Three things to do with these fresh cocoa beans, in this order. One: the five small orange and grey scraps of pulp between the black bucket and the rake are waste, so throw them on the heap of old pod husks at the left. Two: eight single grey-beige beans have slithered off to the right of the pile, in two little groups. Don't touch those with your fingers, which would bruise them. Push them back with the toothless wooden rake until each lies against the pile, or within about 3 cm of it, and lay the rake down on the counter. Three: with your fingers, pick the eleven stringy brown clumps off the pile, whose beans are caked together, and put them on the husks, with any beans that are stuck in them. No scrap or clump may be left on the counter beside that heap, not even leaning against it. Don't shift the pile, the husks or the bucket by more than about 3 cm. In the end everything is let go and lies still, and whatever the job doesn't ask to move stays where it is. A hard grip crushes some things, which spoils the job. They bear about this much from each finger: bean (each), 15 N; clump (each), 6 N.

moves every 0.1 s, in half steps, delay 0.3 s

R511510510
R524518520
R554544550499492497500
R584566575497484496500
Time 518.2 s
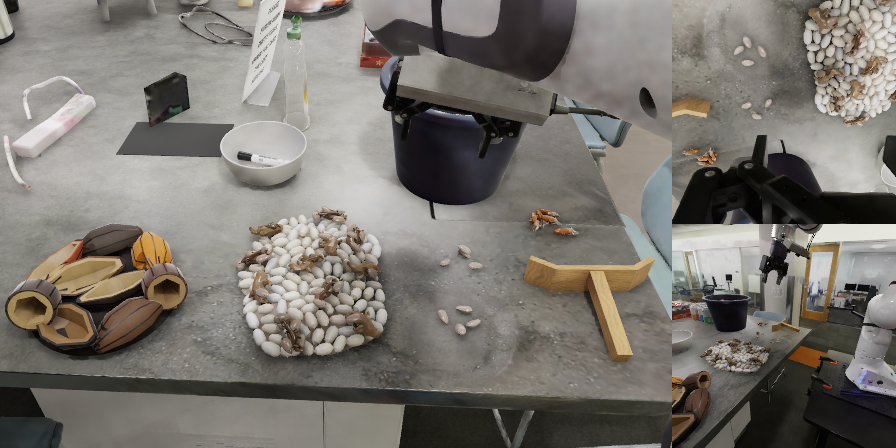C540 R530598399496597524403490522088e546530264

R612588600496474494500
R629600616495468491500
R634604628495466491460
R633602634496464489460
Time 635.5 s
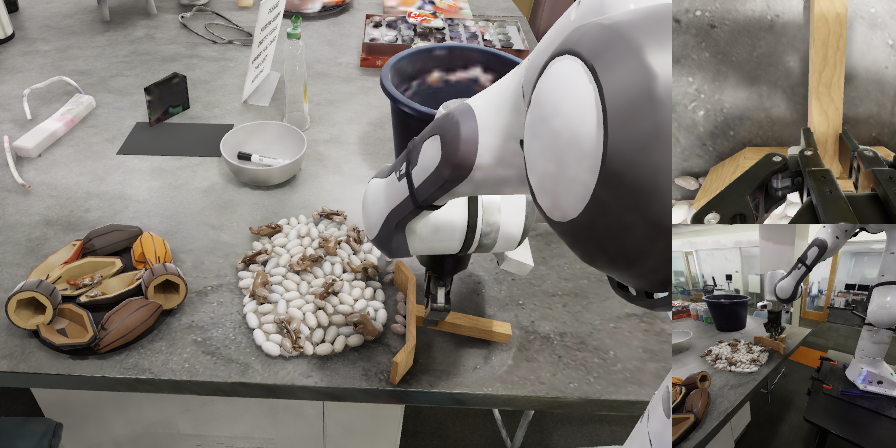C540 R534670396499600499491499400023e547532304

R494500499
R494500499
R494500499
R506498496
R520498496
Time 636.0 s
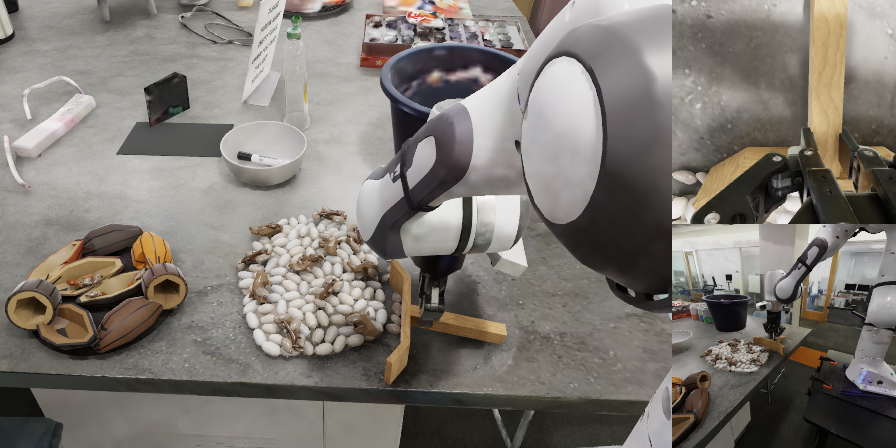C540 R533670396499600499490499401023e546532304

R549494494
R577492492
R586492496
R584492500
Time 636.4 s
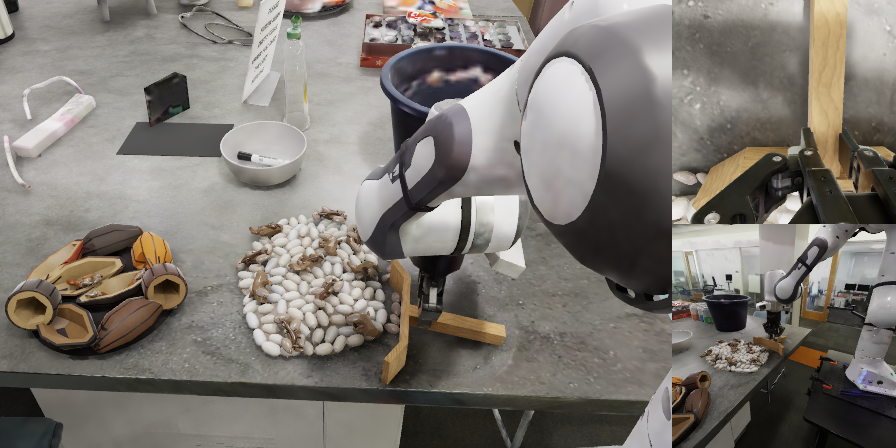C540 R533670396499600499488499401023e546532304

R569494508
R558496518501494498490
R544498523501494498490
R537502524498492499490
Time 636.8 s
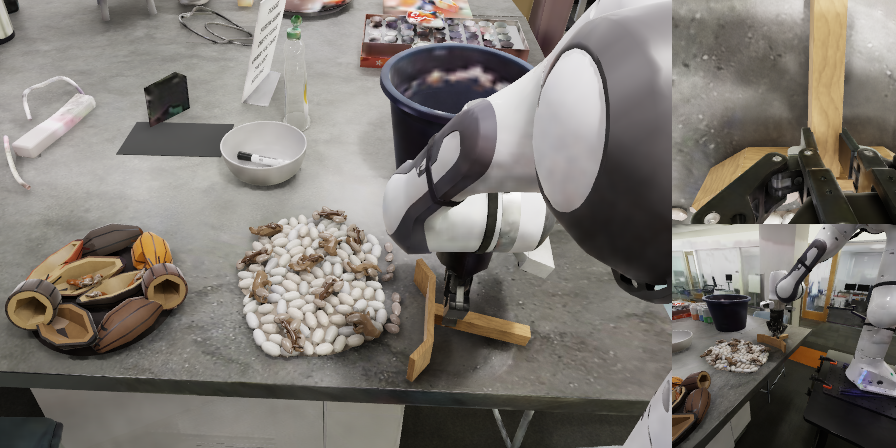C540 R543670396499600499485499401023e548532304

R530506516498492499490
R523506508496492498490
R519504502496492498490
R516502499497492496490
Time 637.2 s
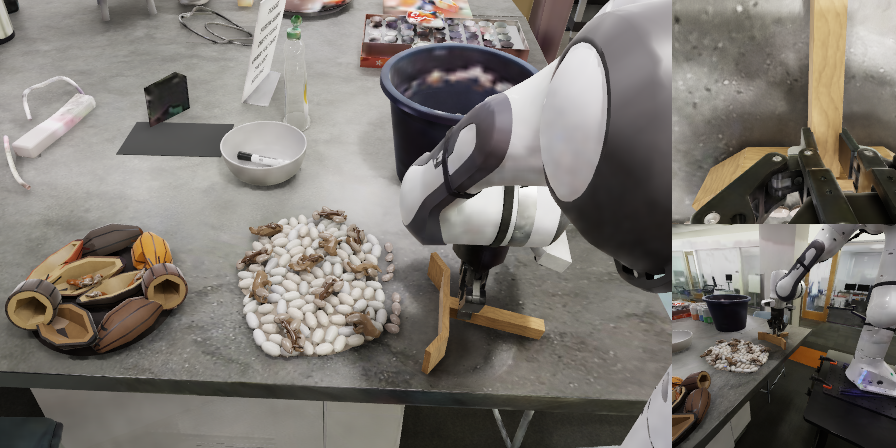C540 R548669399499600500485500401023e549533305

R516500499497492496490
R517500497497494496490
R514500498
R510500498
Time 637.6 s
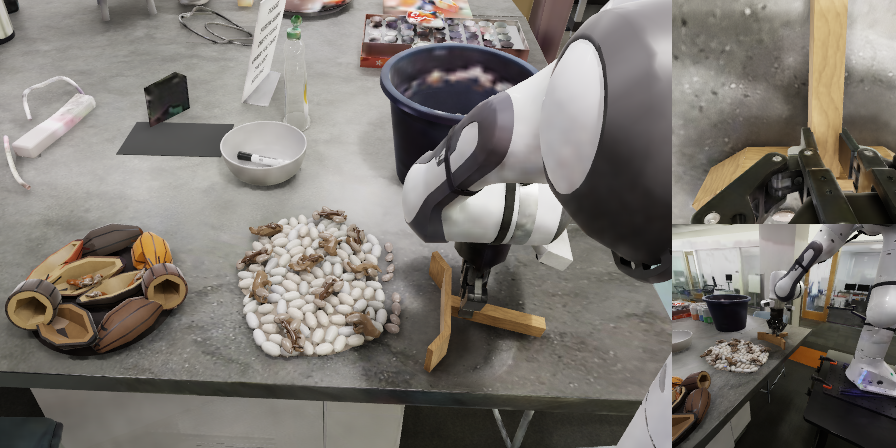C540 R549670401499600500486500401023e550533307

R505500498
hold
hold
hold
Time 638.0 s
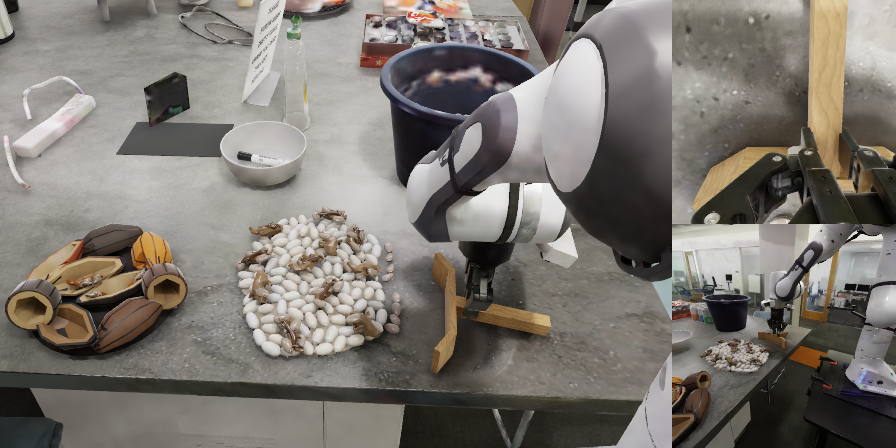C540 R551670400500600499488499401023e550533307

R498500499500500500522
R498500499500500500522
R498500499500500500522
R498500499500500500515
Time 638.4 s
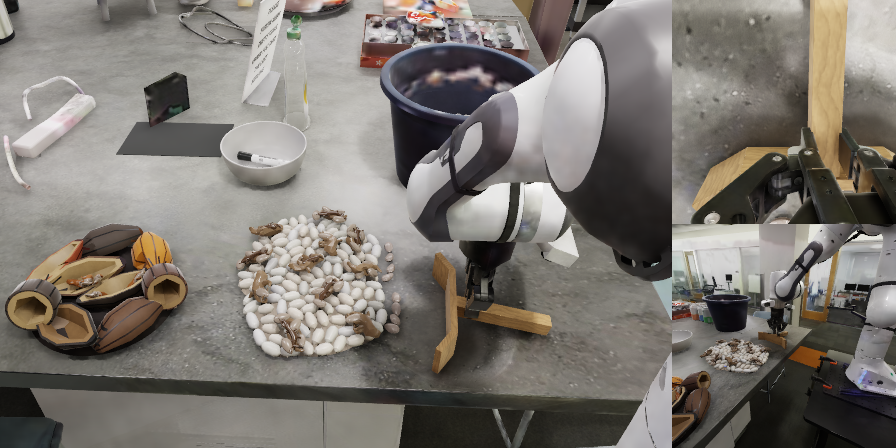C540 R551670400500600499488499401023e550533307

R498500499500500500505
hold
hold
hold
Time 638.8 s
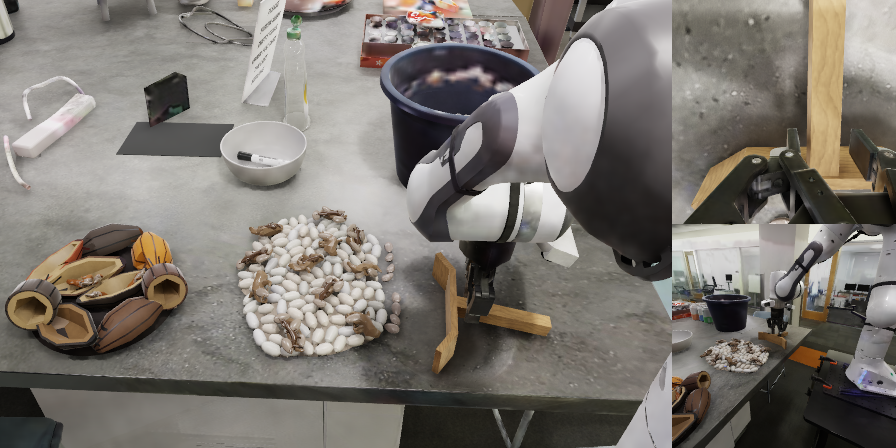C540 R551670400500600499488499401045e550533307

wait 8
R500482500
R500464500
R497420501
R496380500
R479374508503516504500
R462384511503534508500
R439422517503566512500
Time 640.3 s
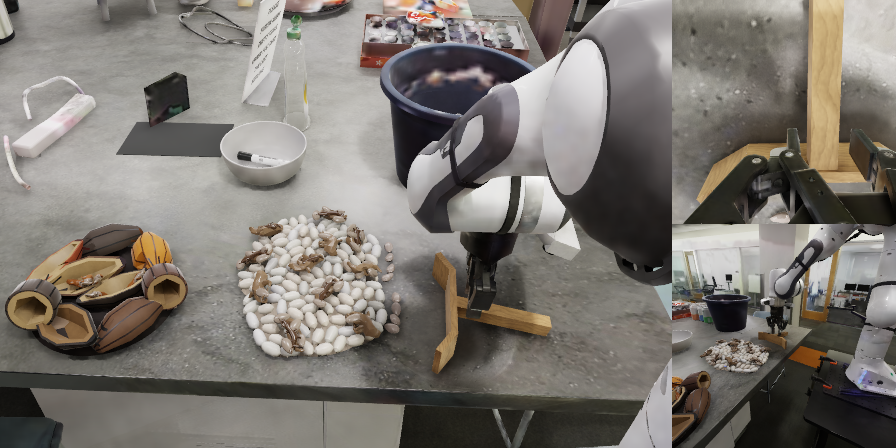C540 R551666401501600498488498401045e550533305

R424456526499590515500
R411484533496606518537
R405498541493614519537
R402504549490616522535
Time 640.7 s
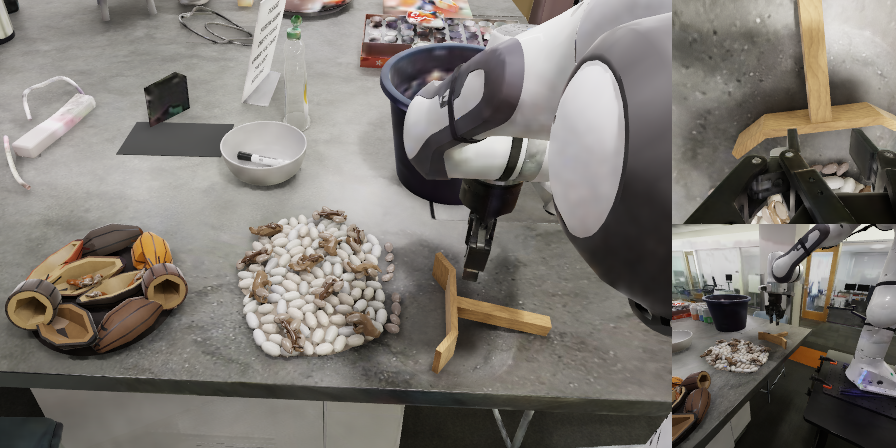C540 R547650404499600500470499404045e548530297

R401508555490618522524
R402508558487618523515
R401508559485618522505
R412514556483610521500
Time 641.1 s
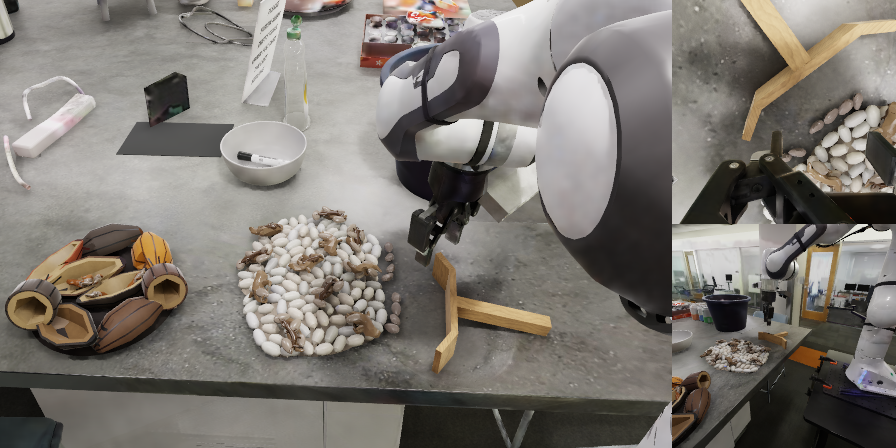C540 R534648408491600500425494434072e547531300

R421520551484604519500
R436544543489572515500
R445564536495544511500
R459568527498524508500
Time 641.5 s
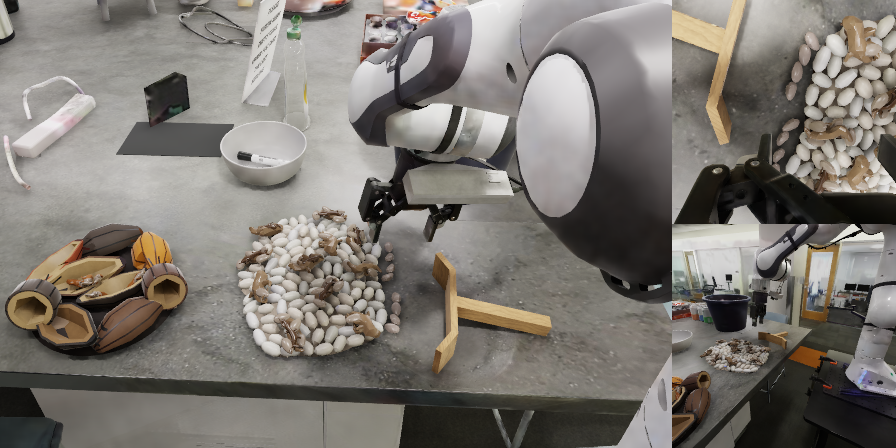C540 R521649415483599500403483484082e546533307

R466564520499516506500
R477540516499512506500
R485520513500510504500
R490504513502510505500
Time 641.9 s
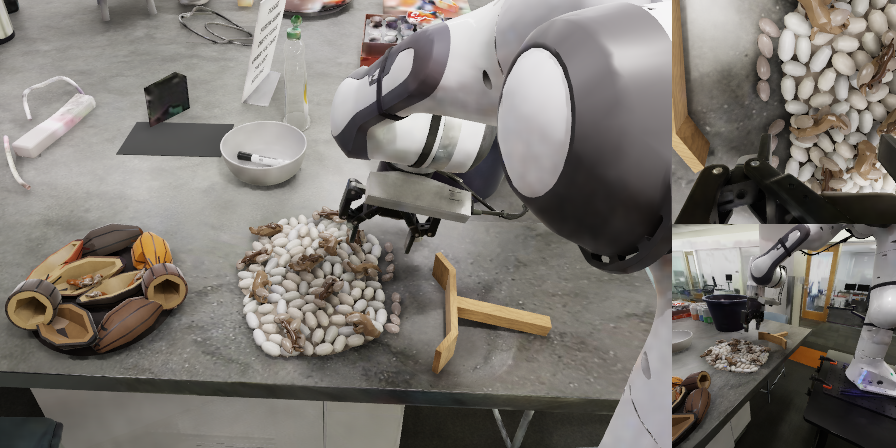C540 R515657418480598500402480505082e546536313

R490498511502508505500
R490498511502508505500
R489500508502508505500
R492502507501506503500
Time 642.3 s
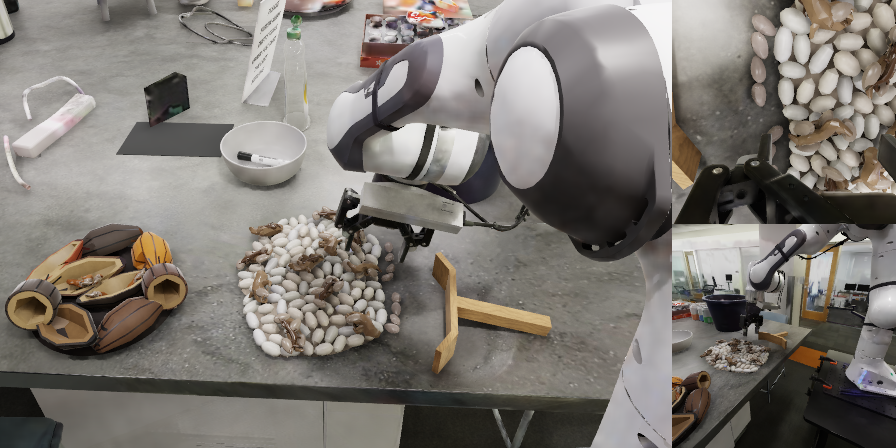C540 R513661419480598500402480506082e546537317

R494502504
R495504502
R497502501
hold
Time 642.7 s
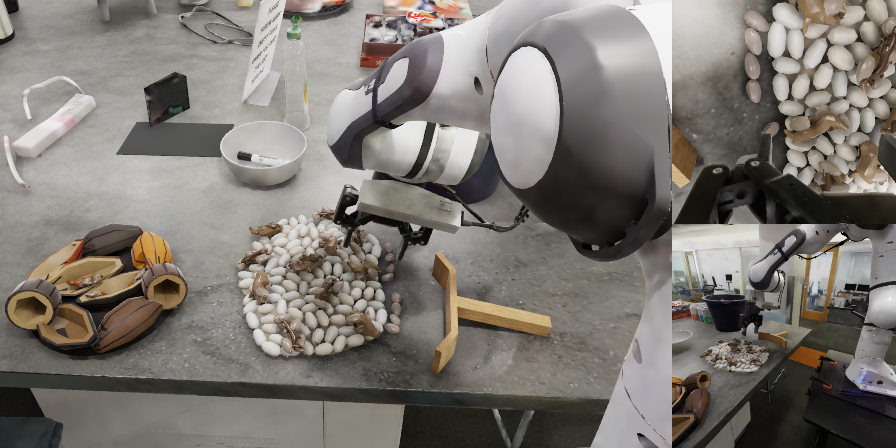C540 R513660420478598501403478509082e546537317

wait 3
R499510502500500500494
R496520505500498500494
R495528506500498500495
R494532508
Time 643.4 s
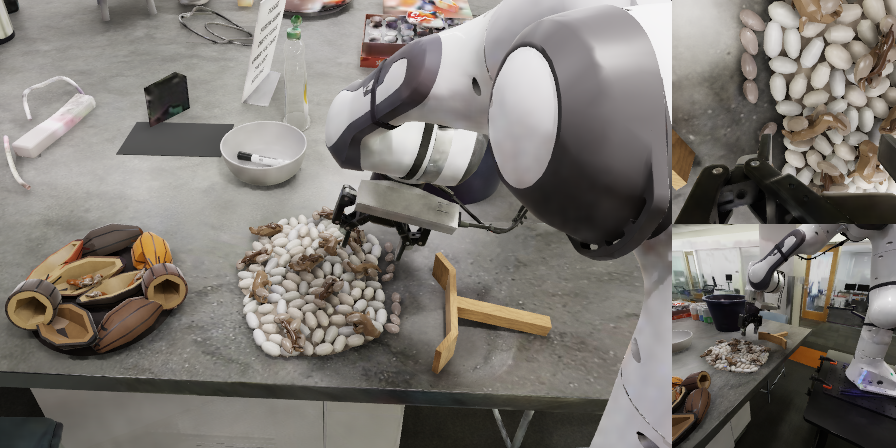C540 R512660420478597501403478510081e546538317

R497524507
R499514506
R497518505
R496528505
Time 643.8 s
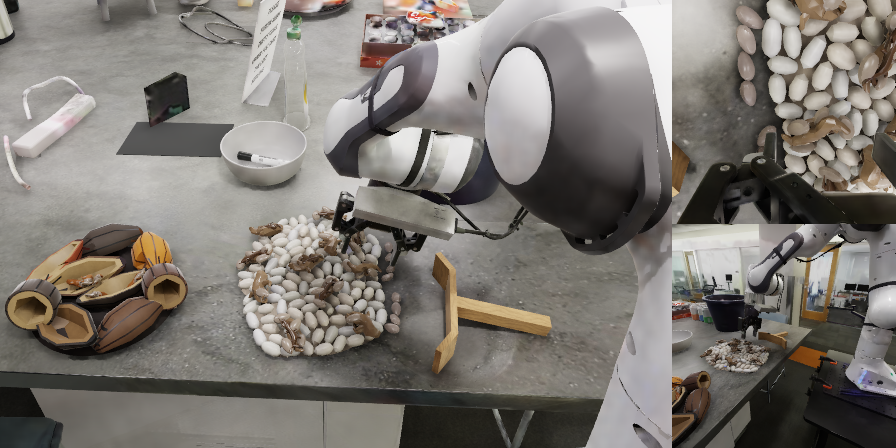C540 R511664420477597501403477510076e546539319

R493538501
R493544501
R496534500
R500520500
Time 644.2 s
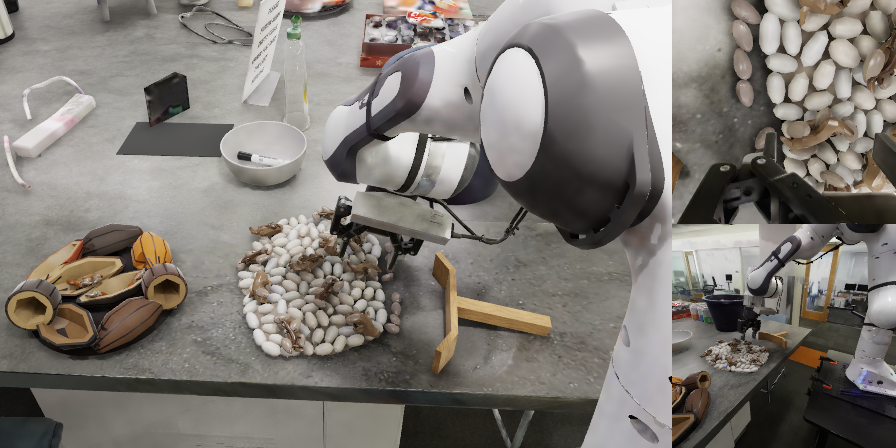C540 R510667421477597501403477510076e546540322

R504508500
R504500500
R504498500
R505498498
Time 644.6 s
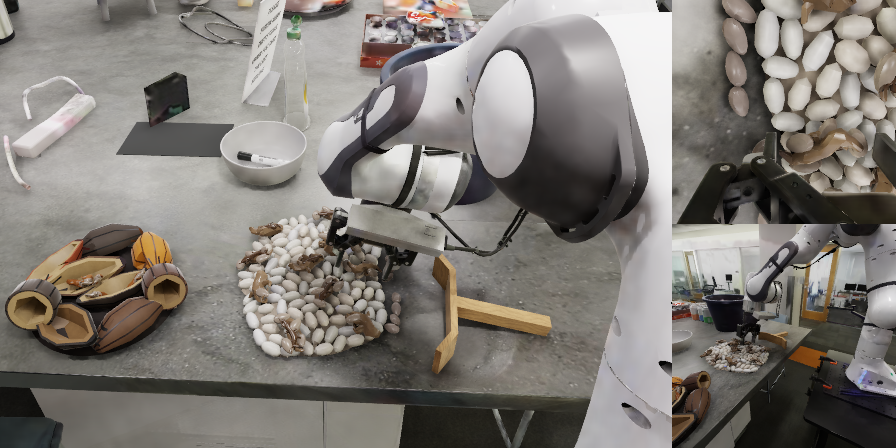C540 R509672421477597501403477510076e545542325

R505500498
R504500497
R504500497
R504498497
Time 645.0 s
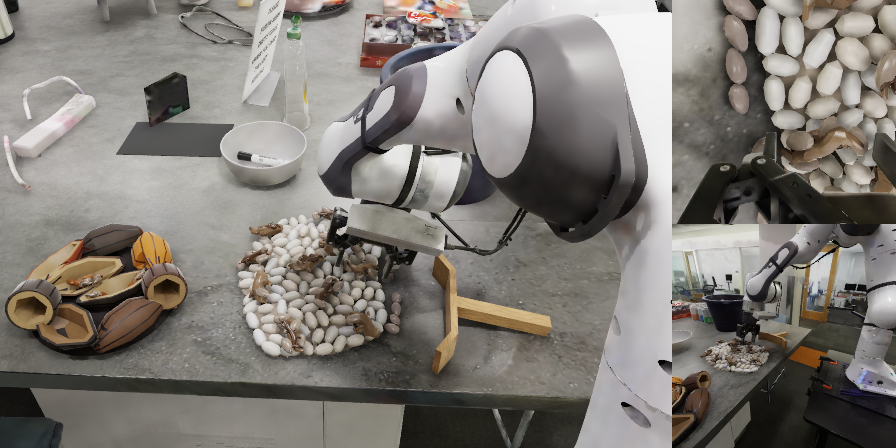C540 R509672421477597501403477509076e545542325

R504498497
R504498497
R504498497
R502498496500498500490
R502498496500498500490
R502498496500498500492
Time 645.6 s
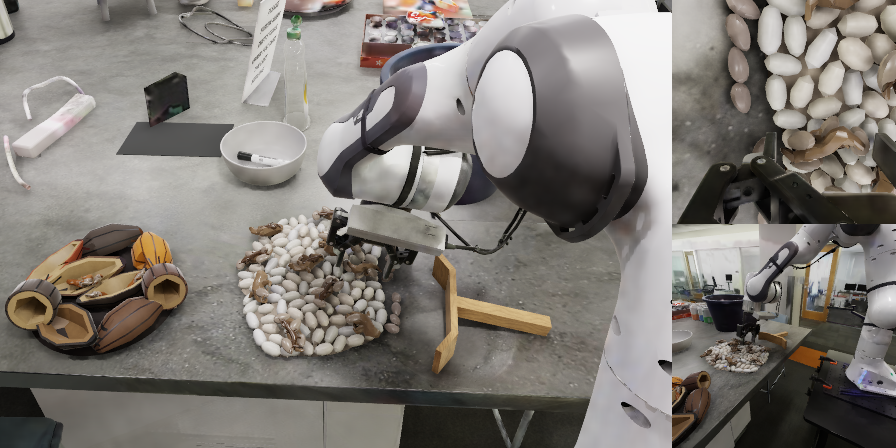C540 R510672422478597501403478509076e545542325

hold
hold
hold
hold
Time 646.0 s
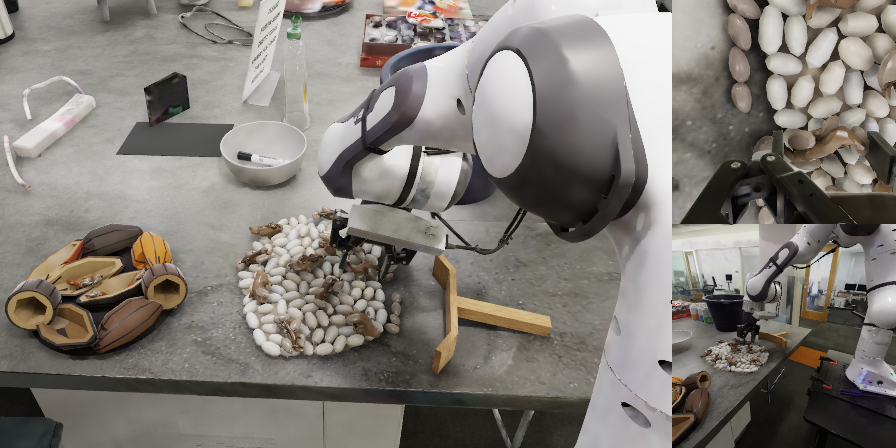C540 R510672422478597501403478509066e545542325

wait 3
R502490496
R504482497
R505458498
R508438497
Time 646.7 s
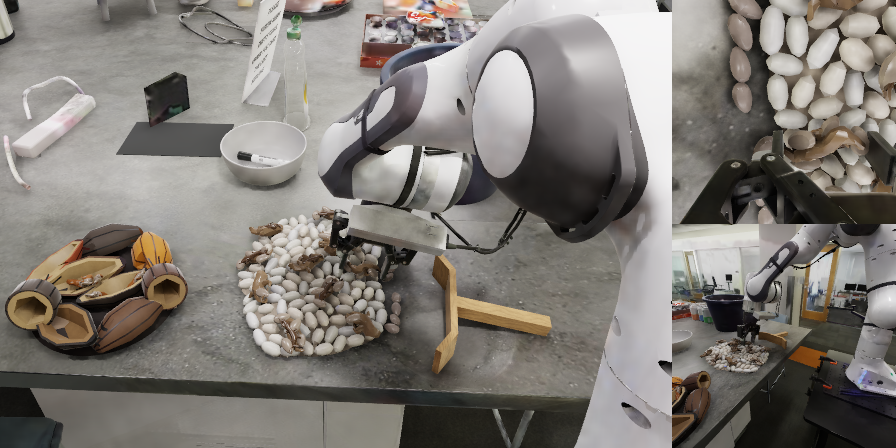C540 R510672421478597501403478508066e545542324

R510426498
R509422500
R506438501
R501456503
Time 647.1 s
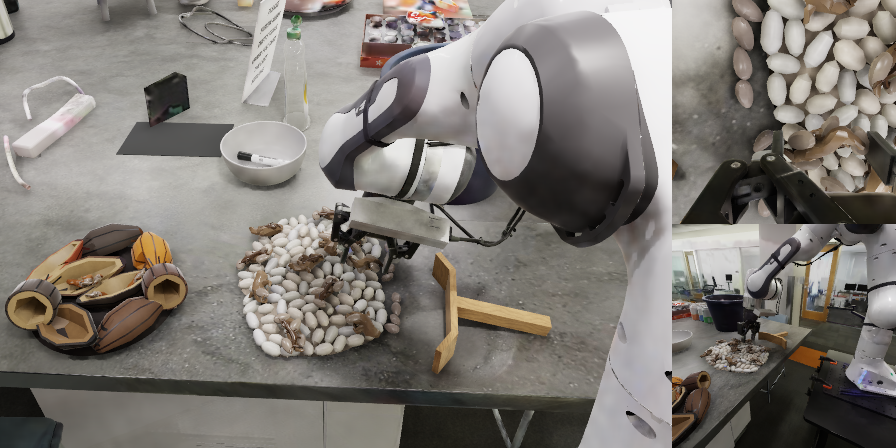C540 R510667421478598501403478507066e545540322

R498476504
R496490505
R497498505
R497500507
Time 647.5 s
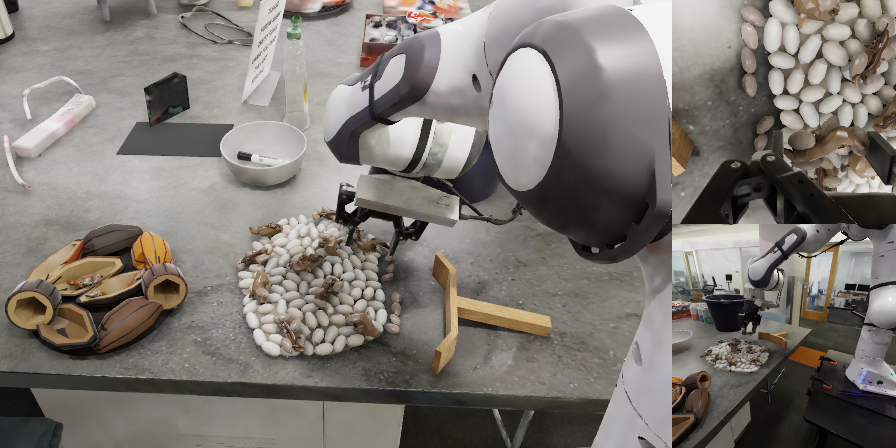C540 R512658420479598502403479507066e545537316

R497500507
R495498506
R494498508
R492500507
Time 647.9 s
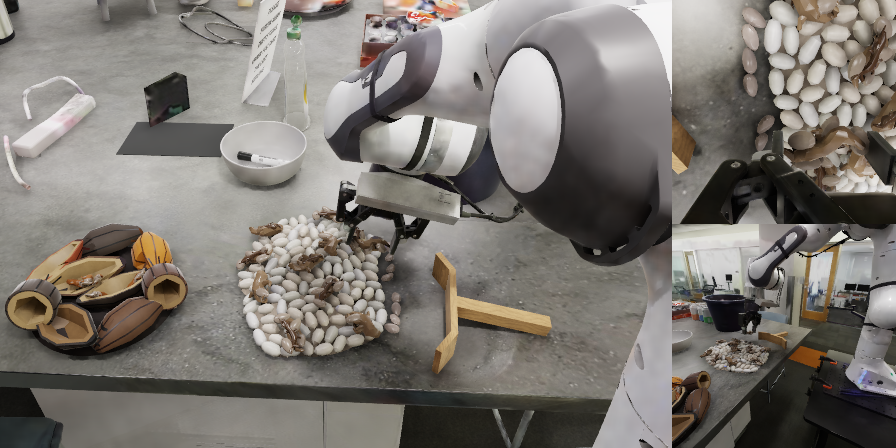C540 R512657420479598502402479507066e545537315

R493502506
R494504504
R496506505
R496504503
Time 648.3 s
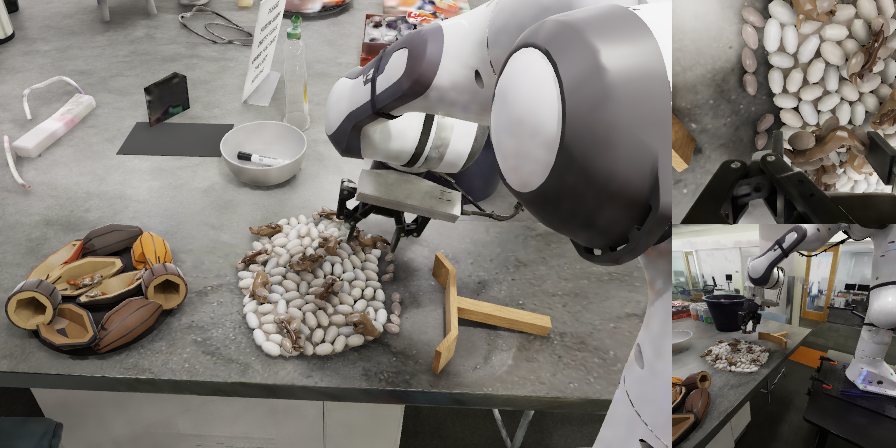C540 R512656420478598501403478507066e546537316

R496502503
hold
hold
hold
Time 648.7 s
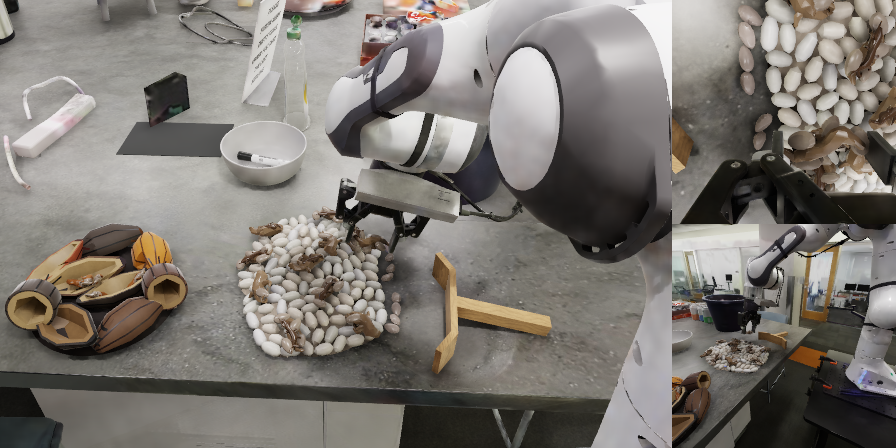C540 R512657421478597501403478508066e546537316

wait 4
R489496495
R477490493
R442480486501496498500
R413470479502494496500
R371466468502488492500
R347464459504484486500
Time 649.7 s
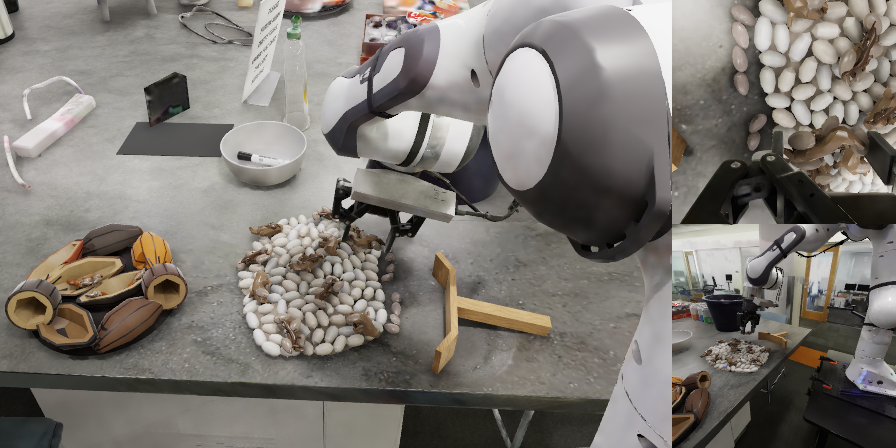C540 R509657421477597501403477507066e545537316

R334472454504480482500
R329482454505478480500
R331492460504478482500
R330502466504478482500
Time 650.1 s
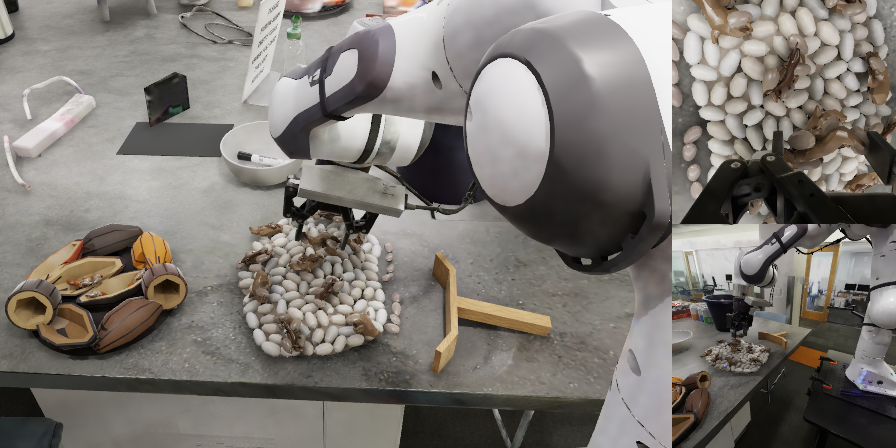C540 R489653417478598500402478501066e541537316

R329510472503478484500
R327512478503478484500
R325512481503478484500
R322512482503478484500
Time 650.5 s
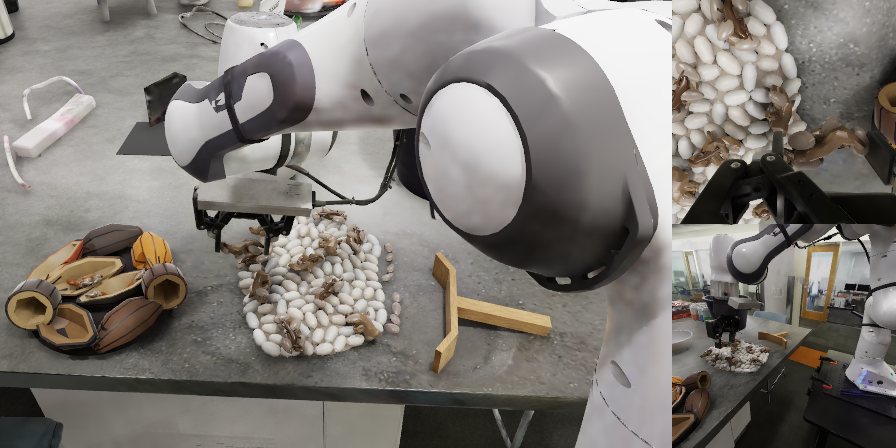C540 R461650408486599499402486489066e533539317

R334512486503480484500
R346514489502480486500
R377520499502484487500
R402526507503486488500
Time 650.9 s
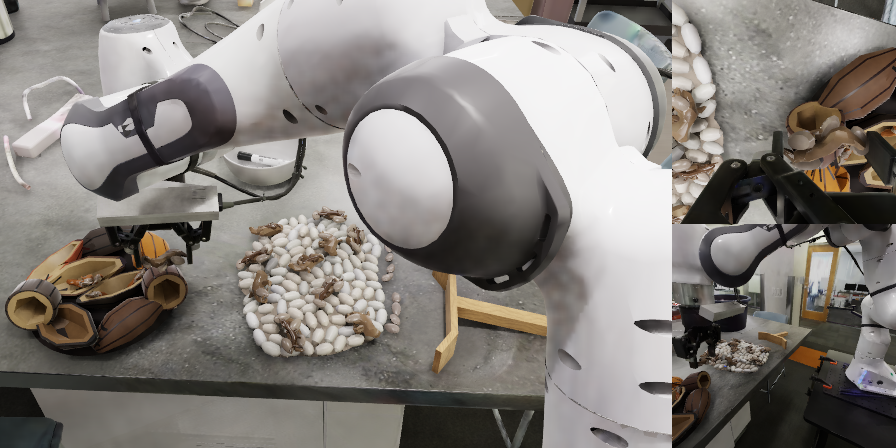C540 R435650401492600499403492478066e523546323

R434540513504492491500
R455552516505496494500
R475562515505498494500
R487568514505498494500
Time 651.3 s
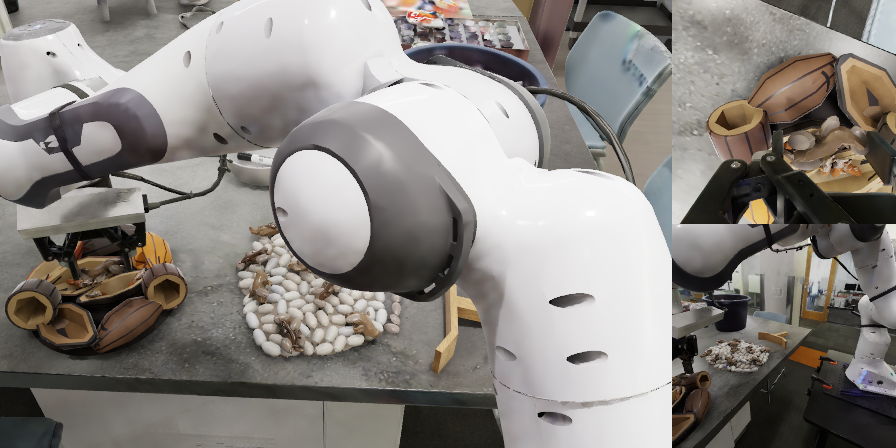C540 R416651397497600497405496469066e512555328

R493560514507498494500
R493552514508498497500
R491534514510500498500
R491520514510500498500
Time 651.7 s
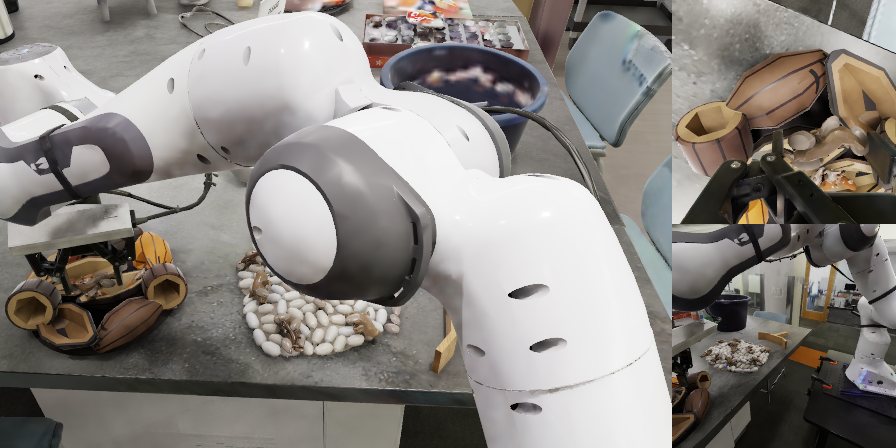C540 R413659397498600495405497468066e508561331

R492510512510498498500
R495506511511498496500
R495506511511498496512
R495508511511498496512
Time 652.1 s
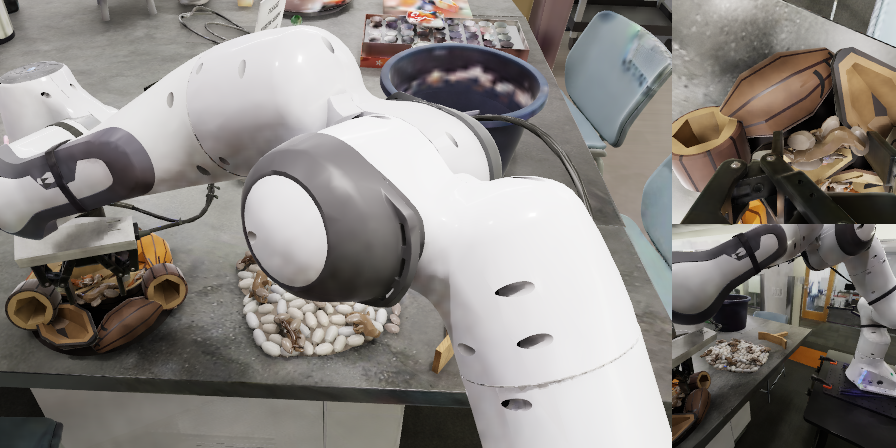C540 R412664397498600495405497469066e507563333

R495506506508498497510
R496506505
R498504504
R500502504
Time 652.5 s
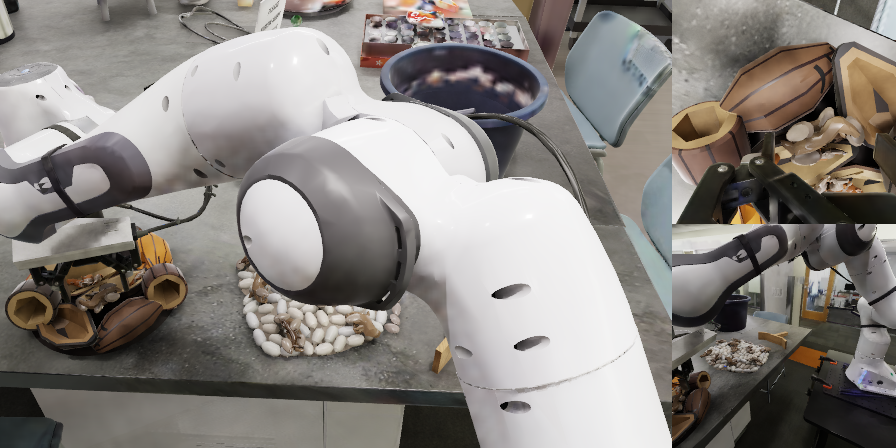C540 R412664398499600498405499468077e506563332

R503502504
hold
hold
hold
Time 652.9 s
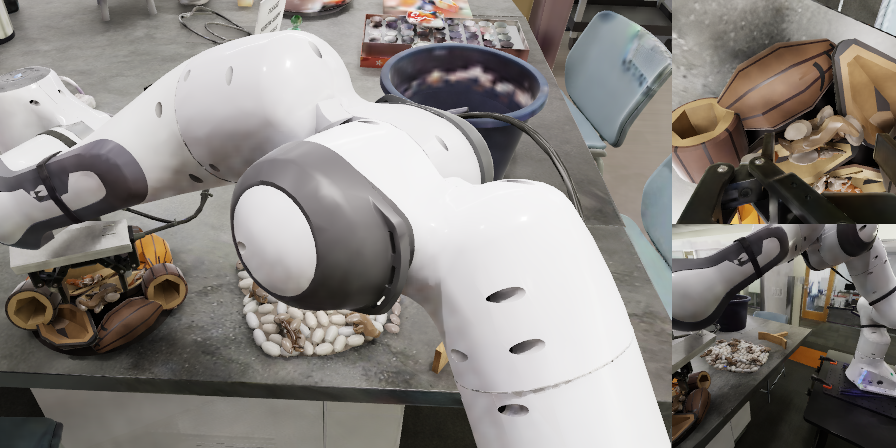C540 R412664399500600500405500468078e506563332

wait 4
R499482497
R499466497
R510430498
R522402495
R562402494496486498500
R597412491496472498500
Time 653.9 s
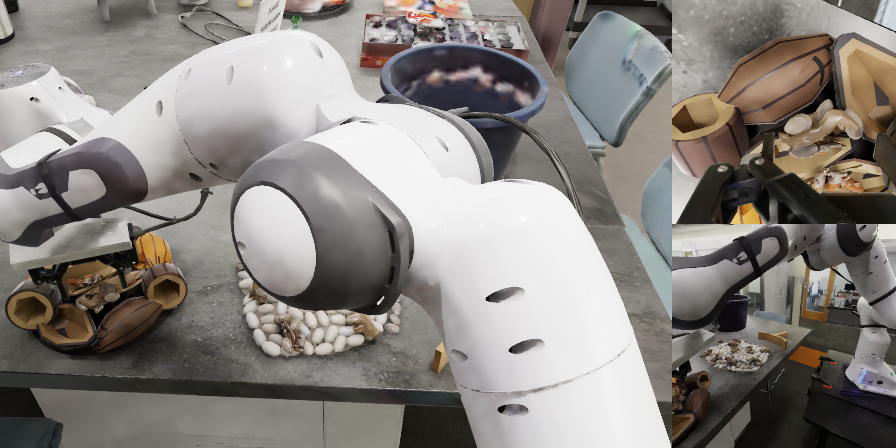C540 R411663400499600500405500468078e506563332

R646444490495458497500
R687470484495450497500
R709486479495444497505
R717492477496442498505
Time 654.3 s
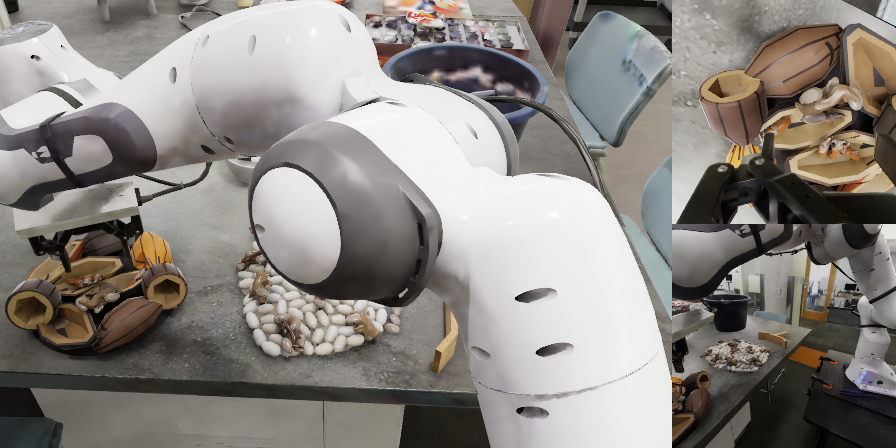C540 R416651403499600502408500462078e511558330

R717492472498440499500
R714490469500440500500
R711488470500440500500
R709488470500440500500
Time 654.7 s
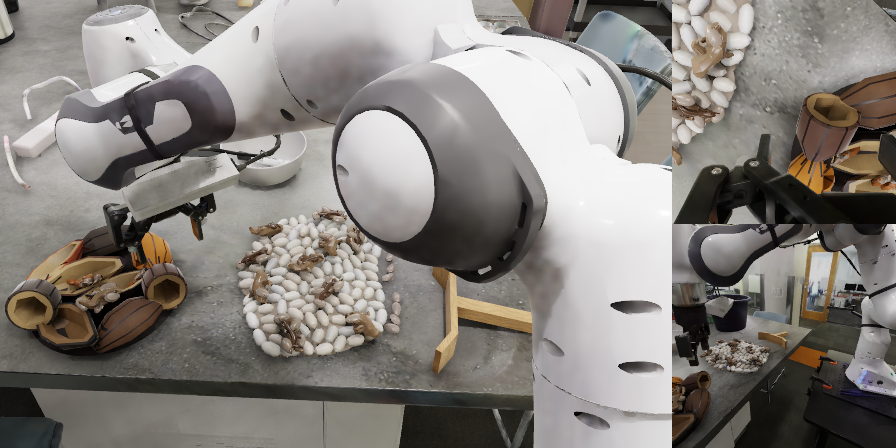C540 R443649407500600500421501439083e524547325

R693488472500444500500
R677488473502448501500
R638496475502456501500
R602504475503464504500
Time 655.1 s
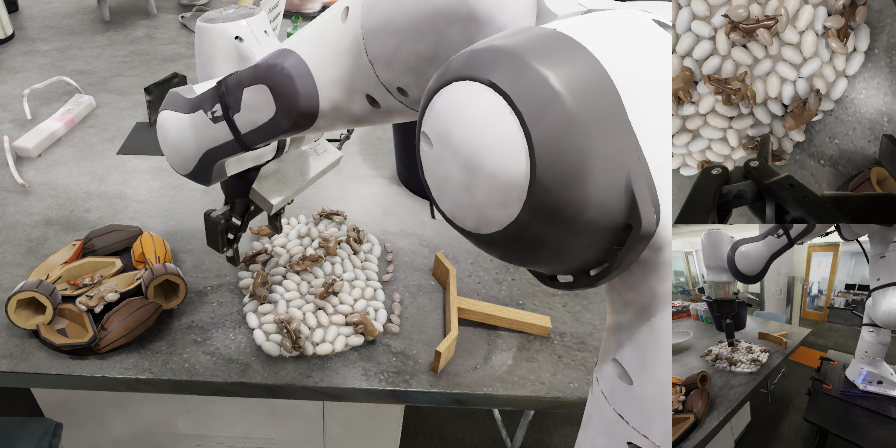C540 R474649408501600500442501419083e535538316

R565528475503476504500
R540550477501486503500
R521554479501492503500
R512550484501494503500
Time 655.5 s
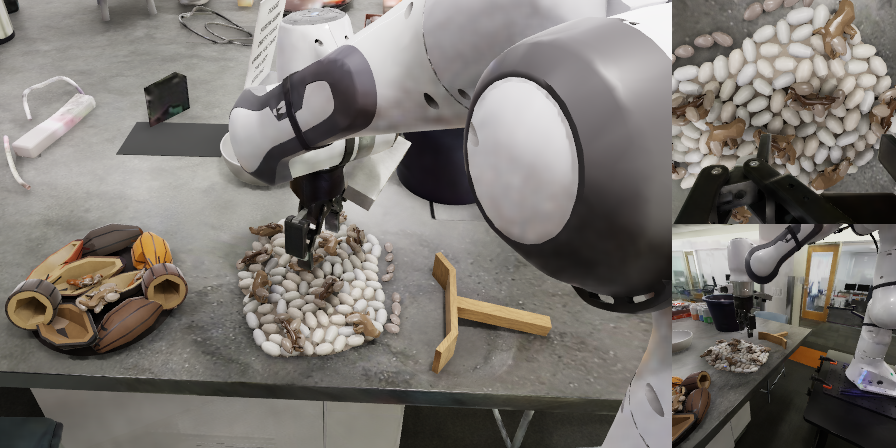C540 R494650408502600501460501409083e540534309

R509534491501494503500
R509518495
R510506498
R509500500
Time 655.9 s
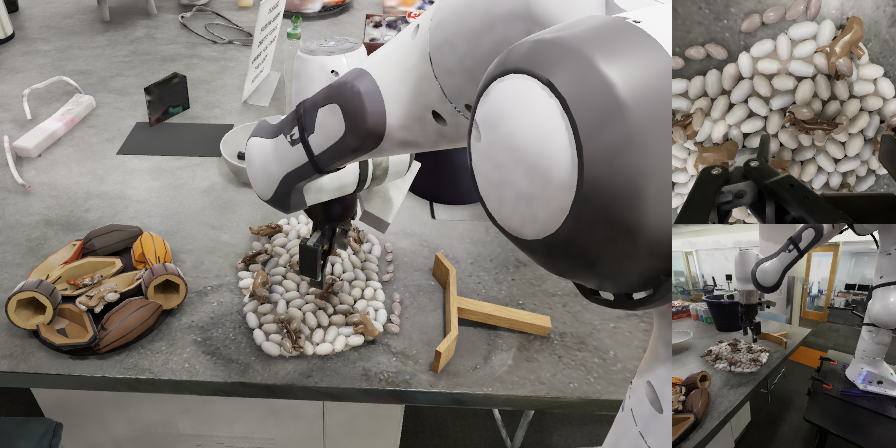C540 R497657405501600501462501407083e540534309

R509500500
R510500498
R510500498
R508500497
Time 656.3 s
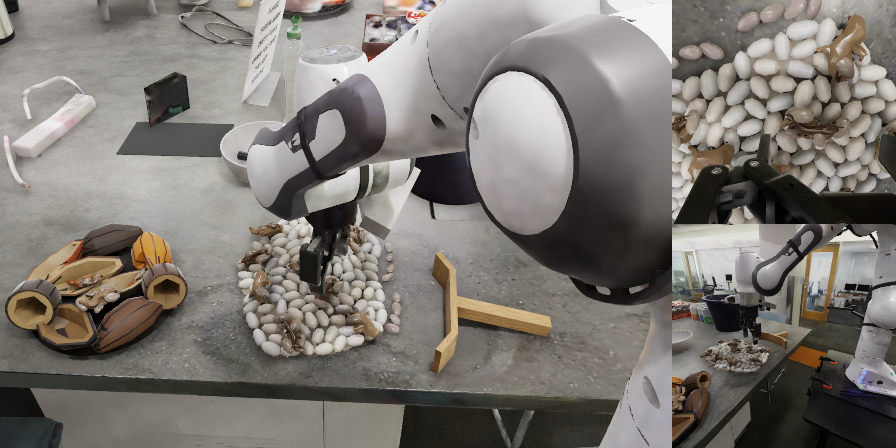C540 R497658405501600501463501407083e540535310

R504498495
R502496496
R500496496
R502494496
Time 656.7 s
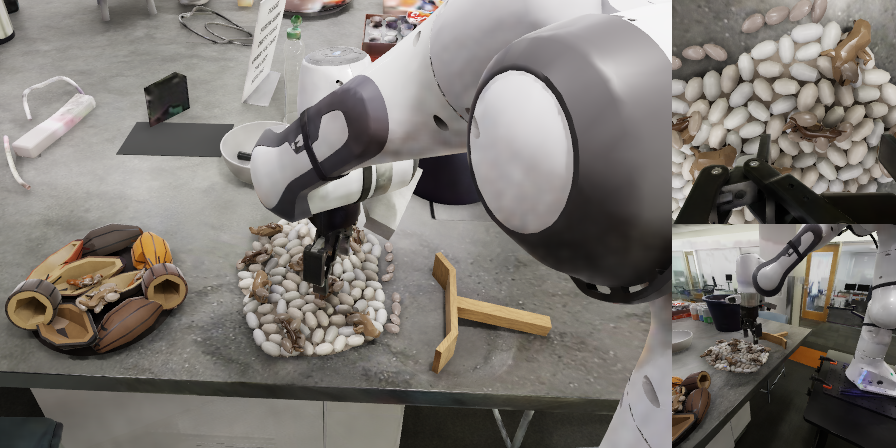C540 R498659405501600501465501406083e541535310

R500494496
R499496497
hold
hold
hold
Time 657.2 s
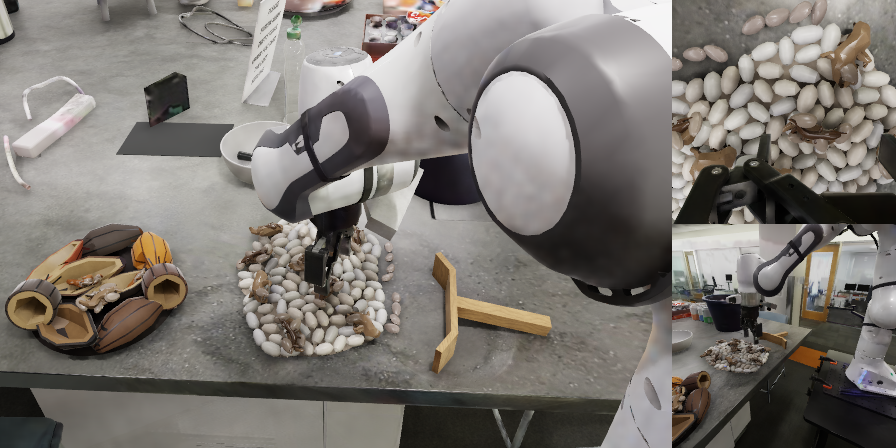C540 R498659405501600501465502406083e541534310

hold
R493510501497500501494
R487520505497500501494
R481530507497500501495
R476538509
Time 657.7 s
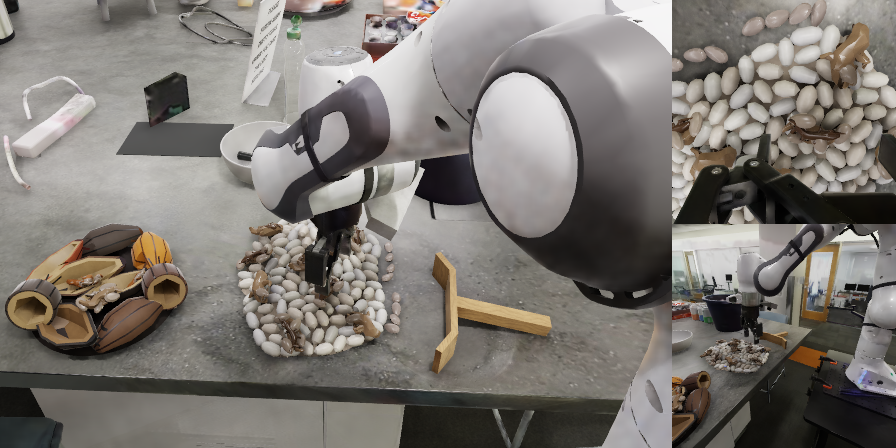C540 R499658405501600501465502406082e541534309

R477534511
R481526511
R485532513
R487540514
